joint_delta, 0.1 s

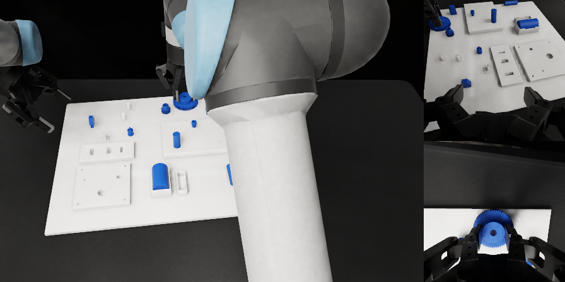R joints -170 -44 71 -117 -90 6, 721 14 36, 0 0 -100, 7 -100 0, 31. L joints -174 -56 92 -109 -132 114, 598 287 85, -13 -69 -71, -98 19 0, 85. Camera -119 4 697, 71 -5 -70, -6 -100 1

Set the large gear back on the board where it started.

R500500500500500500475 L500500500500500500501
